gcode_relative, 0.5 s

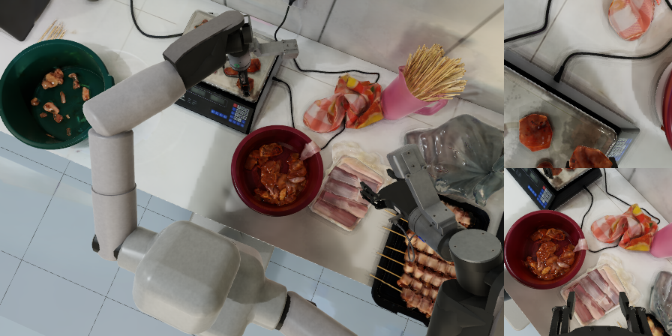R 343 -273 408, 39 35 -85, 73 -68 6, 55. L 527 118 147, -3 -7 -100, -85 -53 7, 47. Camera 190 -41 1078, 11 4 -99, 38 -93 0

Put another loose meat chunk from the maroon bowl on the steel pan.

T1 G91 G1 X0.0 Y0.0 Z0.0 A0.0 B0.0 C0.0 S55.6
T2 G91 G1 X0.9 Y0.3 Z-13.5 A0.0 B0.1 C0.2 S43.7
